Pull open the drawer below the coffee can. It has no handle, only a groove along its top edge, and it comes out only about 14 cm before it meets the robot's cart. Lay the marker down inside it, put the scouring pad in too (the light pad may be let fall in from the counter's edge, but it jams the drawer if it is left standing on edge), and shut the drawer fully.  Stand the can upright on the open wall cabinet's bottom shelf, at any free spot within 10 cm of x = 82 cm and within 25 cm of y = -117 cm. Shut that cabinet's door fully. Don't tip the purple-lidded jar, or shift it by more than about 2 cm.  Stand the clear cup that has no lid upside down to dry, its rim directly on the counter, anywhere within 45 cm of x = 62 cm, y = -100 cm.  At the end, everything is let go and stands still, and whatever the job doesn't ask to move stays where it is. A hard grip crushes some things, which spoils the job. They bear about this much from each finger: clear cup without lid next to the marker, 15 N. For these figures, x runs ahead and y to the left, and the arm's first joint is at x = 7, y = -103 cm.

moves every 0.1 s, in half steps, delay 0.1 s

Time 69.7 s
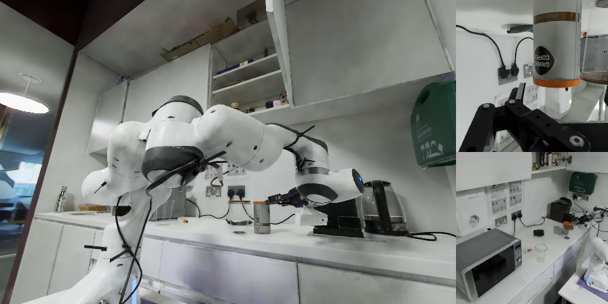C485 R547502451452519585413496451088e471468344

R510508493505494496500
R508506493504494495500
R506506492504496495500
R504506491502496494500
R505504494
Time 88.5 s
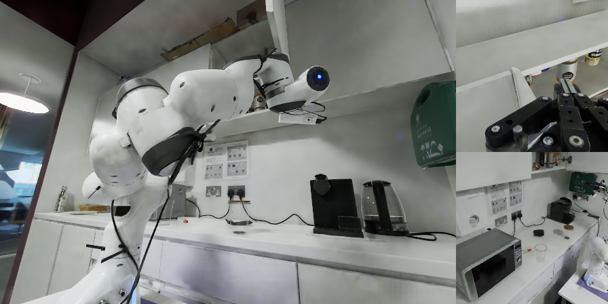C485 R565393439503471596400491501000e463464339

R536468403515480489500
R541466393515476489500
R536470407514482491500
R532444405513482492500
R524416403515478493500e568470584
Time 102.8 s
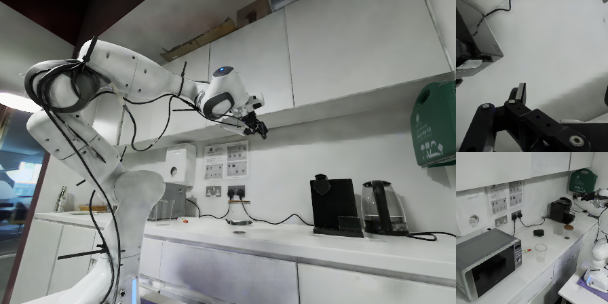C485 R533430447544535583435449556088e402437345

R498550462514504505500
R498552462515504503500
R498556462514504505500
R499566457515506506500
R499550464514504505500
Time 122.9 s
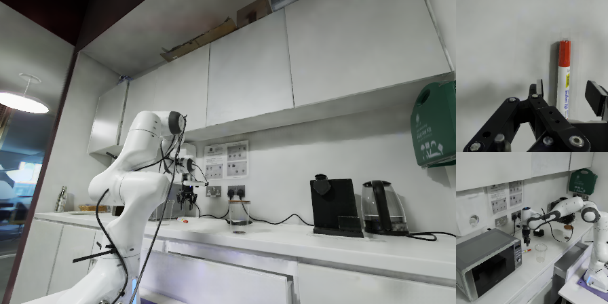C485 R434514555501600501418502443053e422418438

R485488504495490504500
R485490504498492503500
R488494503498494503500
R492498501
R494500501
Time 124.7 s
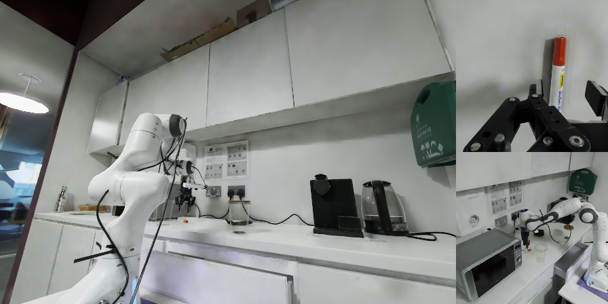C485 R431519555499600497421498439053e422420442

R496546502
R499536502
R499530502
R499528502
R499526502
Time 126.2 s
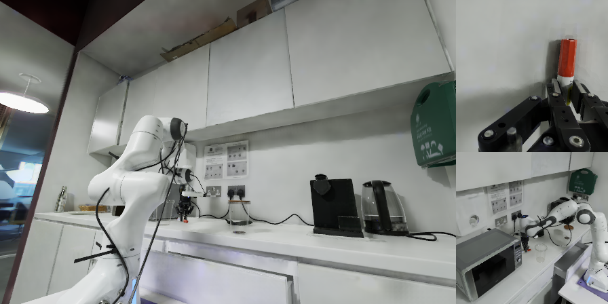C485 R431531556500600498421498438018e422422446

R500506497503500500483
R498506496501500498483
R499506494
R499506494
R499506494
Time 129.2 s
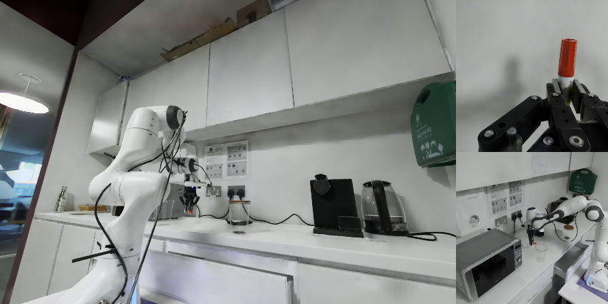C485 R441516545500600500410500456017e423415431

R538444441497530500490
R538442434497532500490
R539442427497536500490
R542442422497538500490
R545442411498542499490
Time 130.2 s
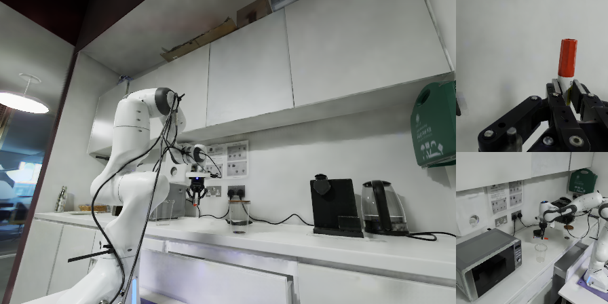C485 R455506520498600500400498497017e422410408

R523468398498540496490
R519472393500542497490
R517474396500542497490
R515474392500542497490
R516474390500542497490
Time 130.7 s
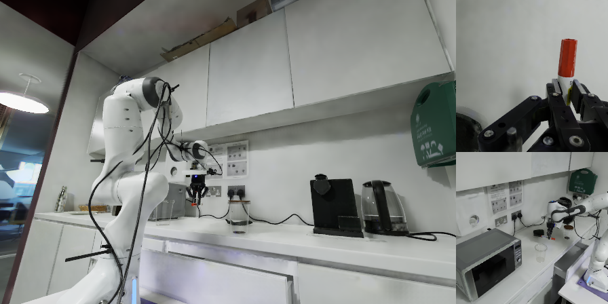C485 R458505503498600500402498521017e418410394

R515476395500542497490
R515476392500542497490
R513476391498544499490
R512476395498542499490
R513476393500542497490
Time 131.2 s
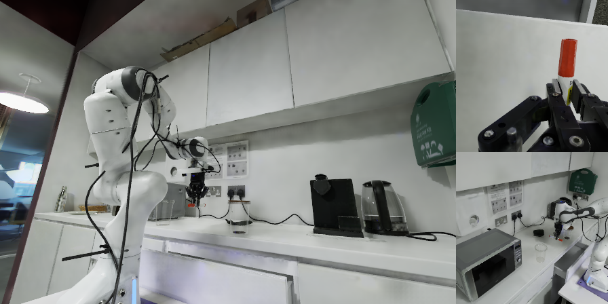C485 R460506486498600500410498543018e412414379

R515476392500542497490
R514476396500542497490
R515476395500542497490
R513476393500544497490
R513476398500542497490
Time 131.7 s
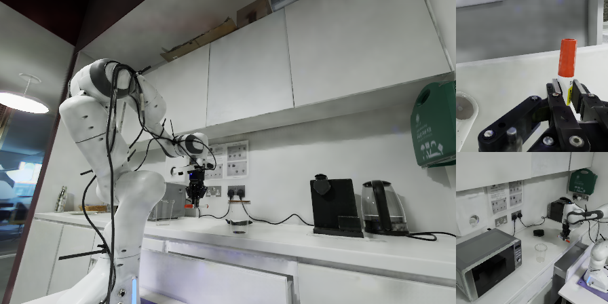C485 R462507468498600500423498563018e403420367

R515478395500542497490
R518480394500544497490
R519482403500542497490
R528488404502544497490
R536492407501546498490
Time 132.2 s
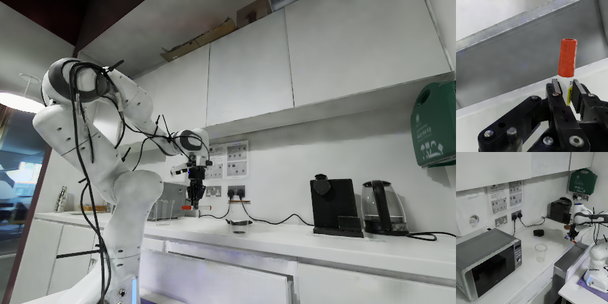C485 R465508452498600500440499580018e391429359

R534492416501542498490
R544498423498542499490
R553504427498544499490
R557506435498542499490
R568512443501542498490
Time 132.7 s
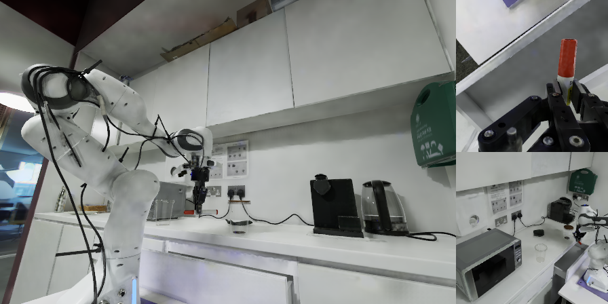C485 R471512438499600500461499592018e382433360

R579518449498542499490
R583520454498540499490
R568512465497532500490
R562510469496528502490
R560504472497526500490
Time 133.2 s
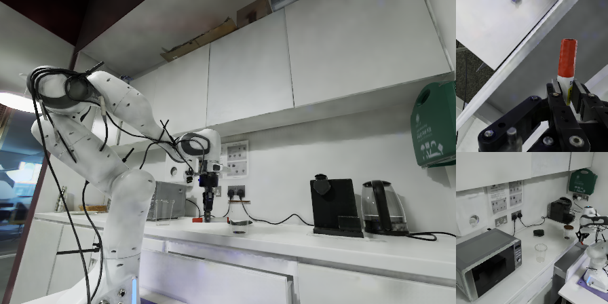C485 R481519431499600502480498598018e382429367

R560500472497524500490
R557494472497522500490
R553490474496520499490e537472517
R549486477496518499490e535478513
R547484480496516499490
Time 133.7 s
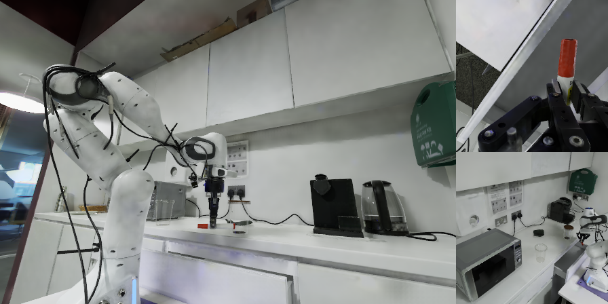C485 R487523428499600502490498599018e386424372

R543482482498516499490
R543482482497516498490
R544482480497516498490
R539480481497512498490
R535478483496510499490
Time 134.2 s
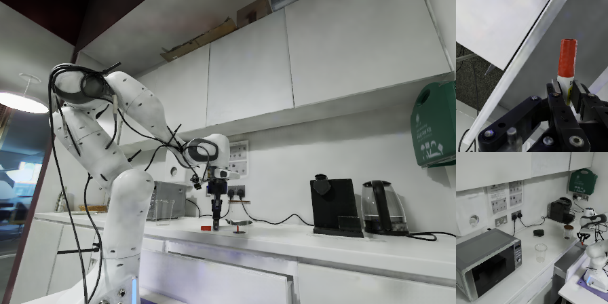C485 R489525427499600502495498600018e389422373

R532476484496510499490
R531476485497508498490
R531476485497508498490
R528476486497508498490
R524478488498506499490
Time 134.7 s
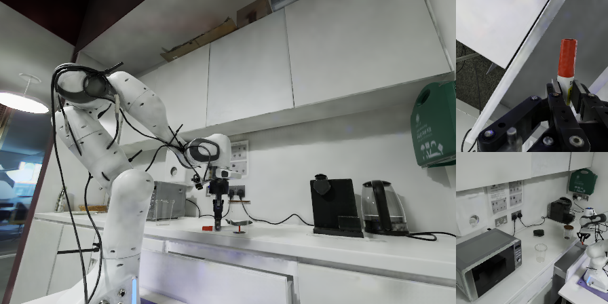C485 R491524426500600501497499600018e390421374

R514486491
R503492492
R496498495
R492500497
R493500500
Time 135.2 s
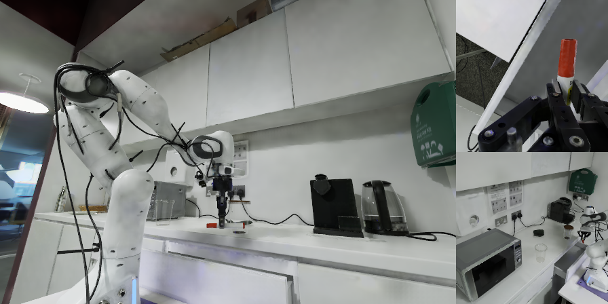C485 R494522425500600501499499600018e391420374

R494500501
hold
hold
hold
hold
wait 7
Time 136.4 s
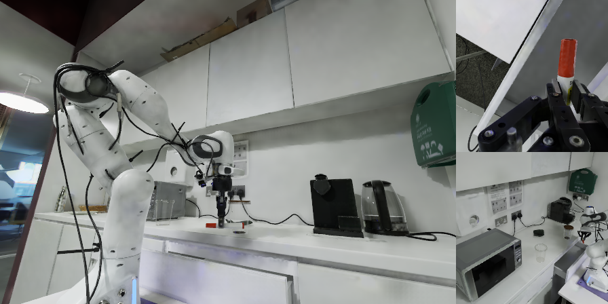C485 R494522424500600501499499600018e391420374

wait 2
R499522502
R500542503
R505570506
R513590509
R514586508
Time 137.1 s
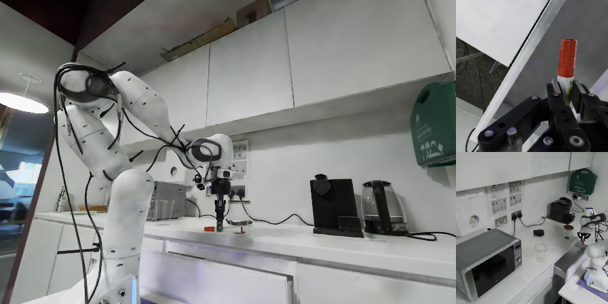C485 R493526425499600501498499600018e393420375

R516592509500494500490
R519596509500490500490
R519594509500486500490
R516594505500472500490
R518594503500460500490
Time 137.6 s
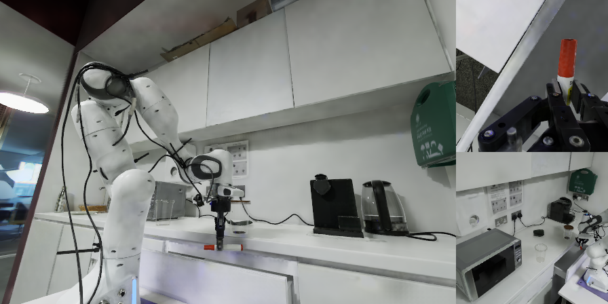C485 R493542427499600501494499600018e404414381

R519592501500452500490
R518592499498448499490
R520598497498448499490
R521602495498450499490
R518586493498464499490
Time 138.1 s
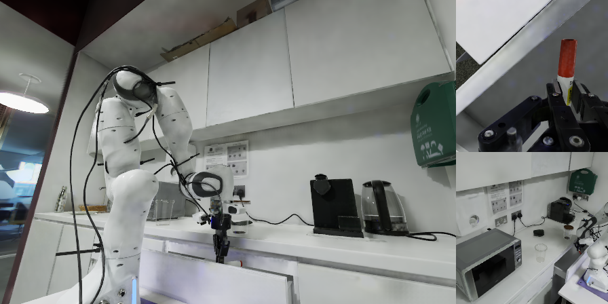C485 R493557429499600501465499594018e421411391

R520580490498476499490
R523570489498486496490
R525564489498490496490
R528556486496492495490
R531548481495494494490
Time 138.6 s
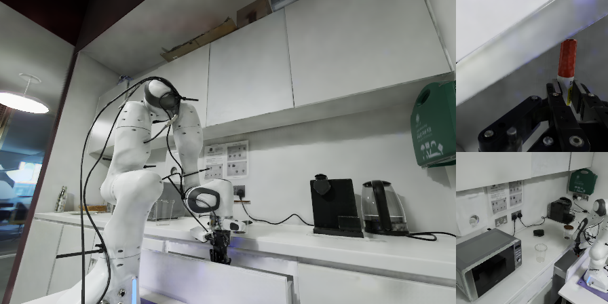C485 R492569431497600503453496588018e435411405

R533536479493494492490
R530532480493496492490
R527528480495496494490
R525528479495498494490
R528528476495498494490
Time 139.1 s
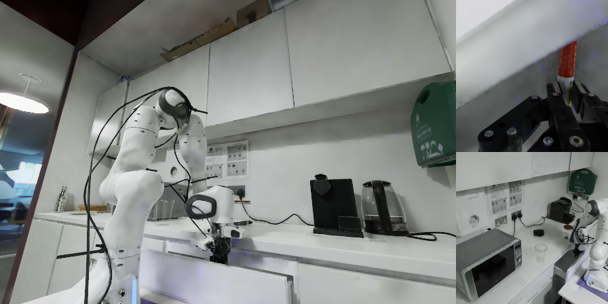C485 R493574432497600502451496587018e440414417

R526528474495498494490
R526522474495500494490
R524518473495500494490
R523512475496500495490
R522510477496500495514
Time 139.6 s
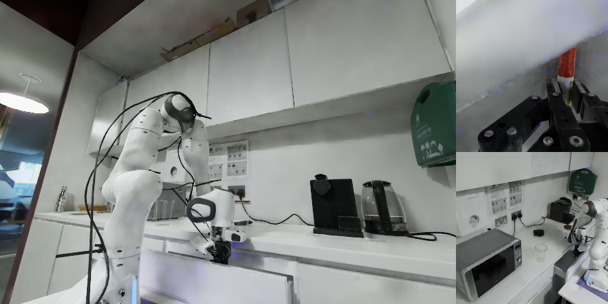C485 R493577432497600501451497587018e443415422

R522508477498500493514
R519508477498500493514
R515508479496500495506
R511506485
R508504493
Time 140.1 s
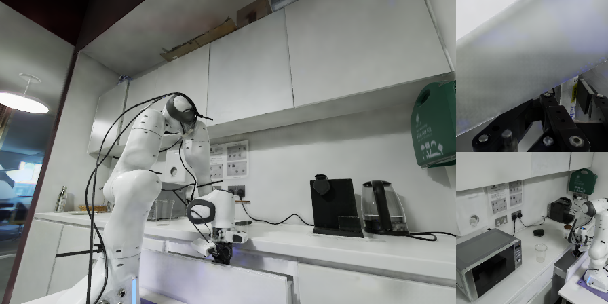C485 R495578429499600501451499587032e445416423

hold
hold
hold
hold
hold
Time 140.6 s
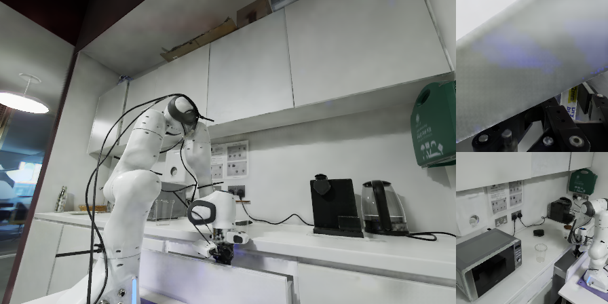C485 R496579429500600500451500587032e445416423

hold
R499498502
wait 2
R499498502
R499498502
R499498502
R499498502
R499498502
R499498502
R499498502
R499498502
hold
R497478500
R497460500
R493432500
R479412502504504505500
R468394496505506506500e387466289
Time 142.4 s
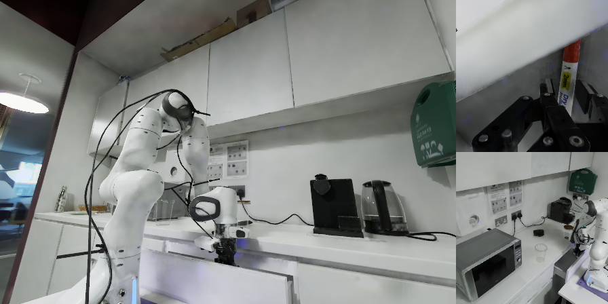C485 R499574428502600498449503586032e441414417

R465376487506506505500e356480274
R471354482506508502500e327500275
R480340480506508499500
R482338487504508498500
R483344490500506497500
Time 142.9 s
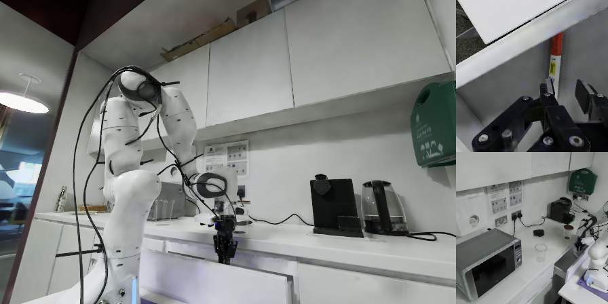C485 R496553428498600501449498586032e421412387

R487348491495506496500
R492352487492506497500
R484360508482504494513
R473368530473504493513
R462378556465502490510
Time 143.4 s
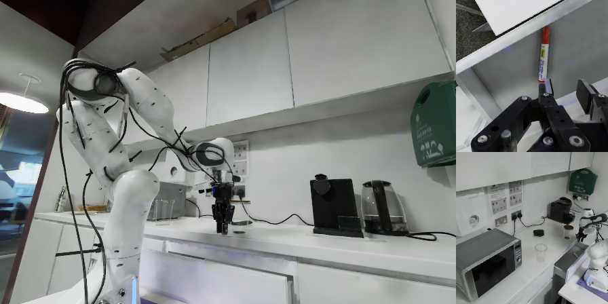C485 R494525430501600501447500585039e400420369

R457386575461502489500
R459396587458500487500
R464400593456500485500
R472410603456498483500
R477418612454496481500
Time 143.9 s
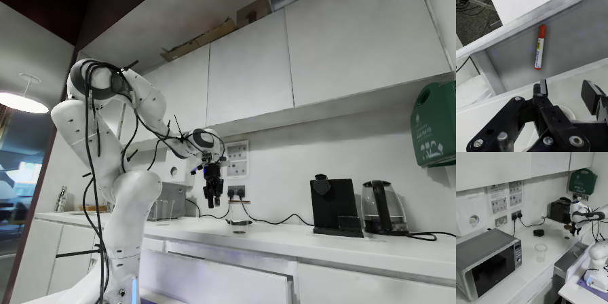C485 R485504446512598482444522580045e398420370

R487436609457496484500
R495452602462498485500
R503462594465500484500
R513474564472502487500
R517478565473500486500
